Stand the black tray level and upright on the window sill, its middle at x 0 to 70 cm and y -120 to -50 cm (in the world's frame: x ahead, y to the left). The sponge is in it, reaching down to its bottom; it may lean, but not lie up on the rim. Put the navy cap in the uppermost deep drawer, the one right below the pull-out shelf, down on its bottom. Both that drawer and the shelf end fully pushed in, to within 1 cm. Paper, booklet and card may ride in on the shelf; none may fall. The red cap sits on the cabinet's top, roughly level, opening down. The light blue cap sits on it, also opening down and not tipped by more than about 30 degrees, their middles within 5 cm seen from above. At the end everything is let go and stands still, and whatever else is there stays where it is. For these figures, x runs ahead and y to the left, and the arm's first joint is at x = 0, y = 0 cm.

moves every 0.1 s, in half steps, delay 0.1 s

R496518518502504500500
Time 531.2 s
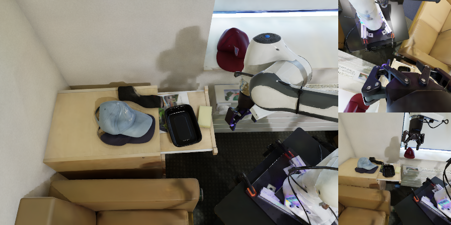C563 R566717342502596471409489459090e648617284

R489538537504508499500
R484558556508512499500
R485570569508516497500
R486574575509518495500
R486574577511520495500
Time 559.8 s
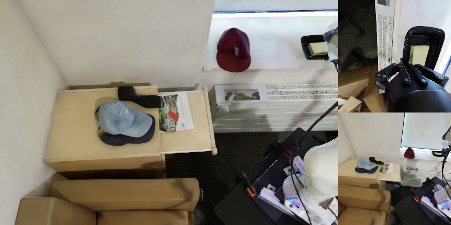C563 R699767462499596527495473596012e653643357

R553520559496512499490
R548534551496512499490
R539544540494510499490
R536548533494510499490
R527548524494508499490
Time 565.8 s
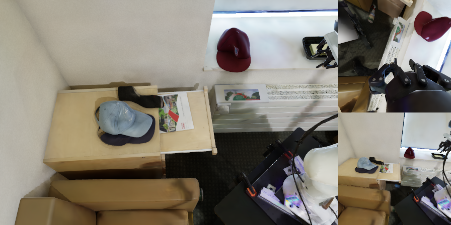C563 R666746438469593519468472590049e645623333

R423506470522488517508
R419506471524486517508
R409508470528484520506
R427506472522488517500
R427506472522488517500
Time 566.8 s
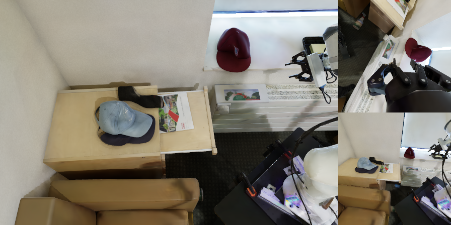C563 R637753431446578532464445575057e642621329

R407504473527486522506
R422502478522488519500
R422504480522488519500
R420506481524488519500
R410510482527486522500
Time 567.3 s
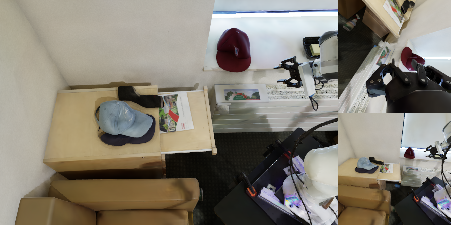C563 R622755427436568536465433565064e641621330

R425512484522488517500
R425514486522488519508
R421512487524488519508
R411514486527488522506
R429512488524492517500
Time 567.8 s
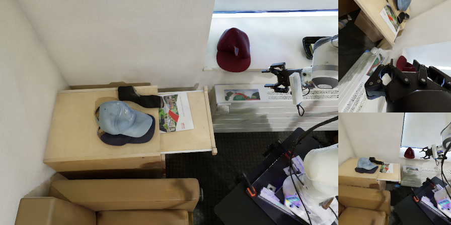C563 R607757423425556536468422554072e640623334

R427514488524492517500
R423512490524490519500
R415514489527490522500
R430512493522492517500
R430516493524492517508
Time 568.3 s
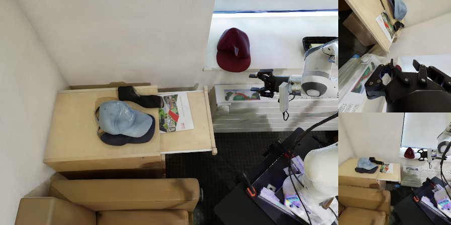C563 R591760419417542535473413541071e639627341

R426514494526492518508
R418516497528492520507
R433516503524494517500
R431522503524494517500
R429524503526492520500
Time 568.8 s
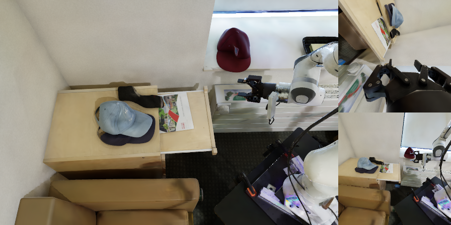C563 R577763414410529532481406530079e638633349

R419528499528490520500
R437526504522494515500
R439538500522492515509
R442546494524488517509
R439552490528486520507
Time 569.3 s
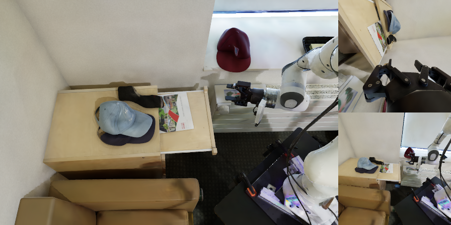C563 R564767411405516526489402518085e637643360

R450572479526480520500
R463586473522476517500
R476596471520474515500
R490578485517482510500
R508578485515484508500
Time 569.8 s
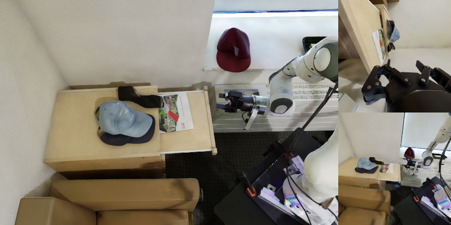C563 R554778404401503512498400507088e637659371

R520576485513482506500
R526572483512482504500
R526566485510484503500
R520554489510488503500
R518546488508490501500
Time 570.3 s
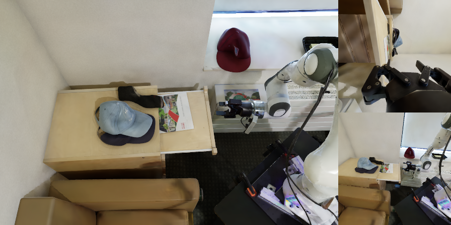C563 R557790400400500502500400504088e637673376

R517538490508492501500
R517532492508492499500
R517526494508492499500
R517524494508494501500
R517522494508494501500
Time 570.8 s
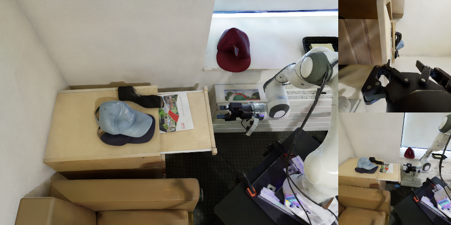C563 R558796398400500497500400503088e637678378

R517524494506494501500
R517522494506496501500
R514516498506496501500
R512512498506498501500
R510508499506498501500
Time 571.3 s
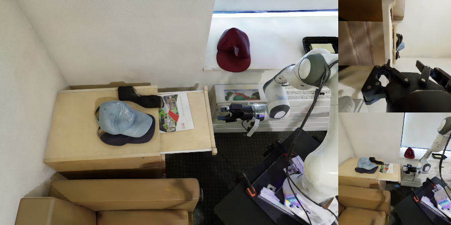C563 R560798397400500494500400503088e638681379

R510506499506498501500
R510504499506498501500
R510504499506500499500
R508506499
R504504501
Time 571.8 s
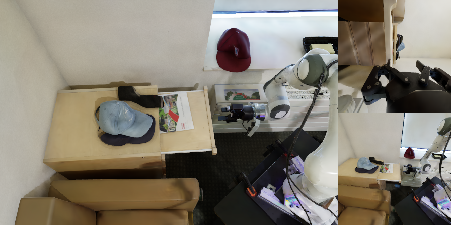C563 R561799397400500493500400502088e637681379

hold
R497500506
R497500506
R499500504
hold
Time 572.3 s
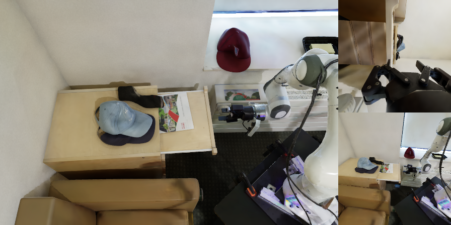C563 R561799397400500493500400500088e635682379

hold
hold
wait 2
R482500498
R464502497
R448502497
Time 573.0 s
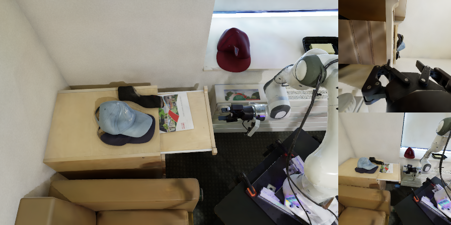C563 R561799397400500495500400500088e635682379

R438502494
R438504494
R440508496
R428510498
R415510499
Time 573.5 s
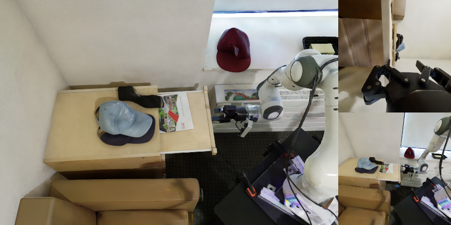C563 R551799396400499495501400501089e630682379

R424510498
R413510499
R407512498
R405512499
R397512498
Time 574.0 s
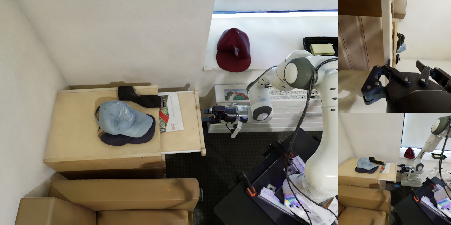C563 R537799395400499495501400501089e624683378

R395512500
R397512500
R397512500
R395512500
R399512503
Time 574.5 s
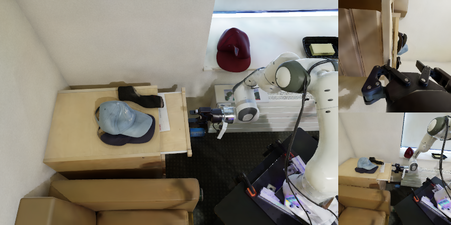C563 R520799393400499494501400500089e616685377

R403512503
R407512504
R415512505
R421510506
R428510507
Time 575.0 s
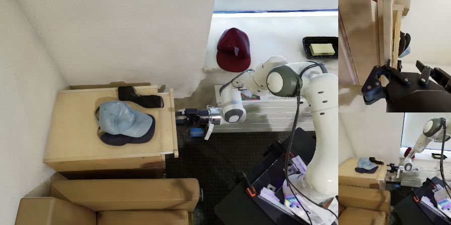C563 R504800392400499494501400498089e609689375

R436508510
R454508510
R460506511494500497500
R464506511494500497500
R470506512494500497500
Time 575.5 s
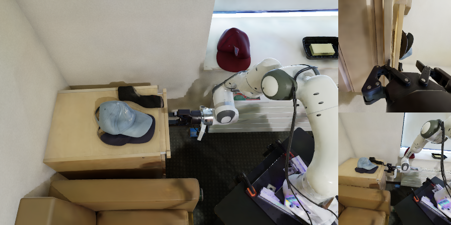C563 R495800391400499494501400498089e605691374

R468506512494500497500
R468506512495500495500
R470504510495502495500
R470504510495502495500
R471502508494500497500
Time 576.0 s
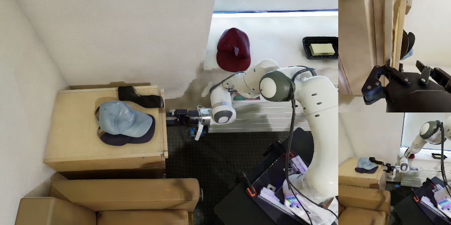C563 R492800391400499494501400498089e603692373

R469502508494500497500
R468504510494500497500
R472504510495500495500
R479504509495500495500
R483502510495502495500
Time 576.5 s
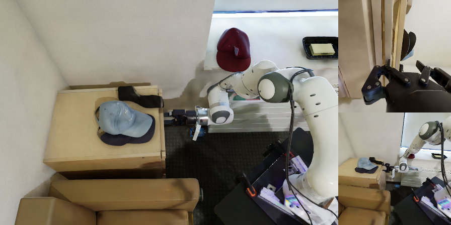C563 R489800391400499493502400498089e602693373

R487502510494502497500
R487502510494502497500
R487502510494500497500
R489502509
R493500507
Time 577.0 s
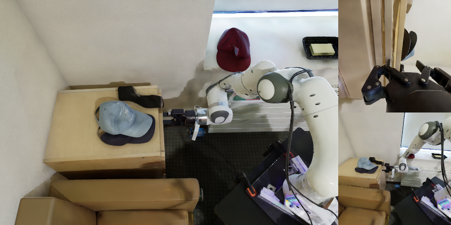C563 R488801392400500494500400499089e602694373

R494498503
R494496501
R494496499
R494496499
R494496497
R508514499
R520532499
R522554499
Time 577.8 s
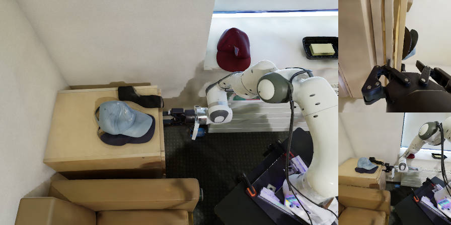C563 R488802393400501494499400501089e602695373

R527570497
R520570499
R514562498
R503540496
R493520495504496503500
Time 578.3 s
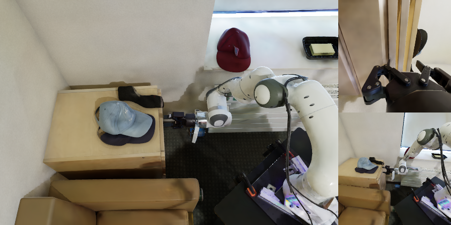C563 R489813393400501496499400502089e602704372

R485506492504494503500
R481500491504494503500
R485488492
R491480493e481476493
R499470496e486462496
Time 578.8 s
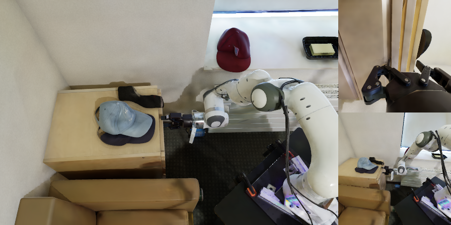C563 R486814393400500495500400501089e600707371

R504460497
R505460495
R505462493
R505466491
R505466491
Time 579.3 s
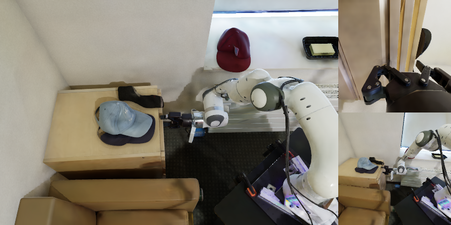C563 R485813393400500495500400501089e599706371

R505466491
R505466491
R505464491
R505464493
R503464492
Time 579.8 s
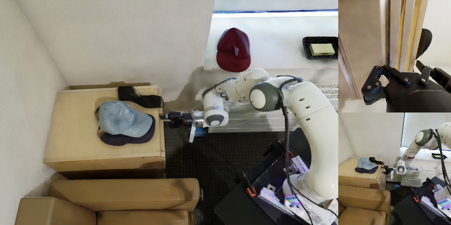C563 R486813393400503495497400500089e597704370

R501464492499498506500
R497464492499498508500
R495464491499498508500
R495464491499498508500
R513464494499498508500
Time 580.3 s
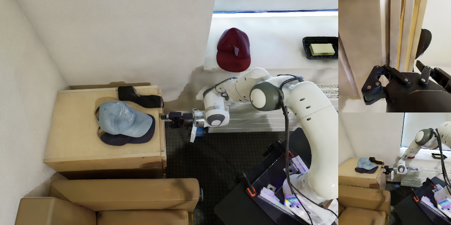C563 R487813393400504495496400500089e598702370

R531466494499498508500
R555466495499498508500
R575466498499498510500
R593468498499498510500
R605470498501498510500
R603470498501498510500
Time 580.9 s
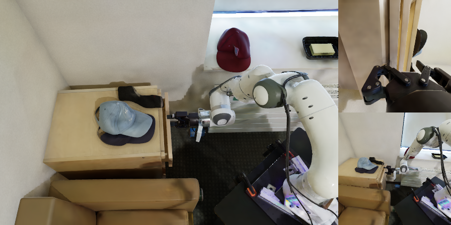C563 R496813394400505495495400501089e601699372

R605472498503498510500
R603474498503498510500
R597474497503496508500
R599476497503496508500
R602478495503498508500
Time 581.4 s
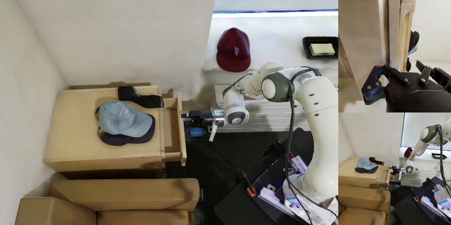C563 R514813395400504495496400502089e609696376

R597478497505498509500
R602480495505498509500
R603482496505498509500
R600482495505498509500
R600484495503498508500
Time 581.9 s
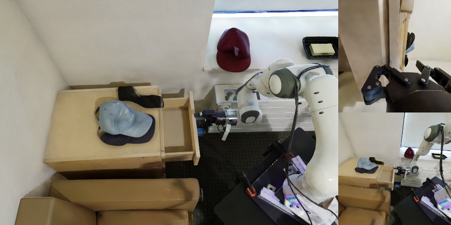C563 R530813396400503495496400502089e616694378

R595484497503498508500
R573484494505498507500
R566486493505496507500
R558486492505496507500
R545486492505496509500
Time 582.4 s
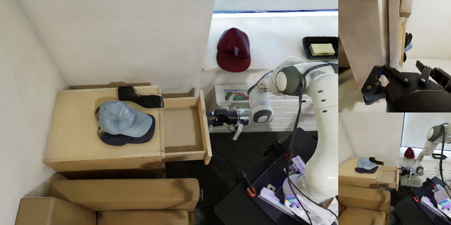C563 R545813397400503495497400502089e622693379

R542490491505496509500
R538494491505498509500
R536496491505498509500
R529496492505498509500
R523502491505498509500
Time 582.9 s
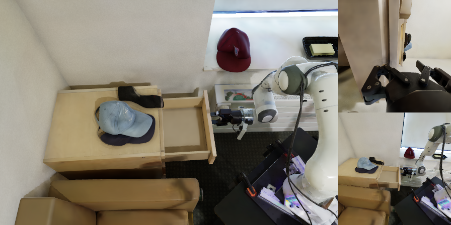C563 R550813398400503495497400502089e624693379

R519508490505498507500
R515514490505498507500
R515520490505498507500
R515522490505498507500
R515522490503498506500
R515522490503498506500
R513522490503498506500
R513522490505496507500
R513522490505496507500
R511524491503498504500
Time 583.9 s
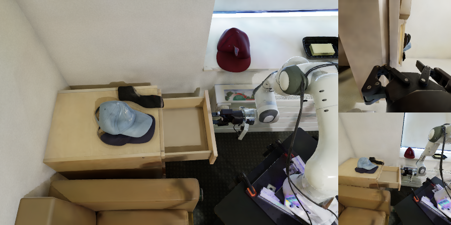C563 R551813397400502494498400502089e626694379

R509524495
R500522498
R494516499
R488508500
R490504501
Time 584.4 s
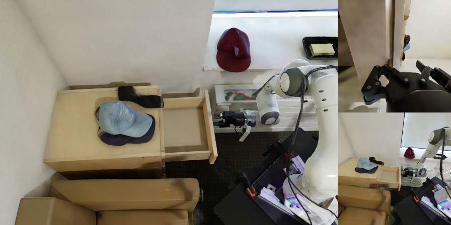C563 R554815396400499495501400501089e628698380

R492504501
R496504499
R496506497
R496506497
R514504498
R532500500
R548492500
R560480502
R556438505500500498488
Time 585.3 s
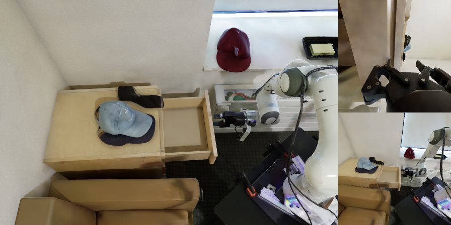C563 R555816396400500493500400500088e628697380

R544398504498502498488
R526358499498502498476
R513330494498502498486
R474338482497500496483
R439356474495500495494
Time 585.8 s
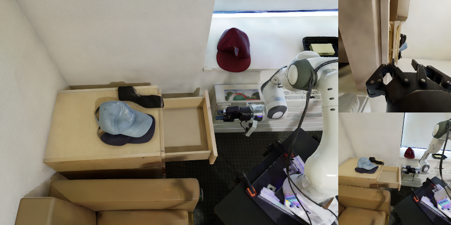C563 R559801398400502494499400498063e630684379

R414398466495502495500
R404434463495504495500
R406460463493506495500
R443478476494508497500
R450482479494510497495
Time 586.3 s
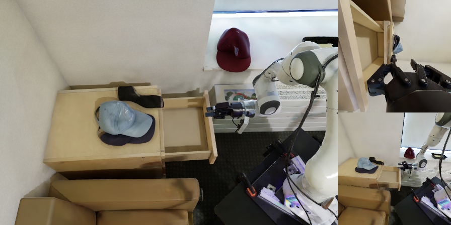C563 R542786393400503492497400498058e623668374

R450482481496514497495
R439480476498516498500
R454480480500512498500
R449482473500512498500
R445482473500514498500
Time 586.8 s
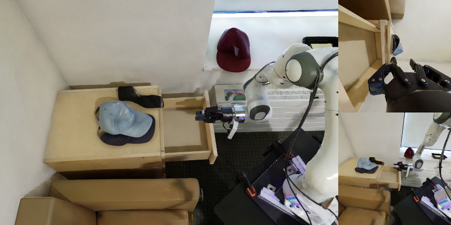C563 R530786387400503496497400500053e618667372

R436482469500516498500
R455484476500512498500
R451486475501512496492
R447486477501514496492
R437486473501516496493
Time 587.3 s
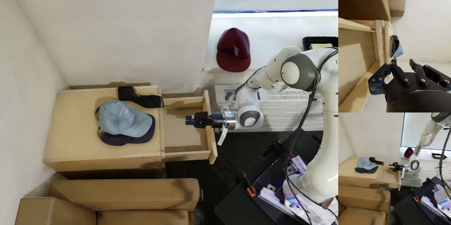C563 R518785381400503501497400501048e612666371

R455486478501512496500
R451488475501512496495
R446490479502514498495
R437490475502516498495
R454494482500512498500
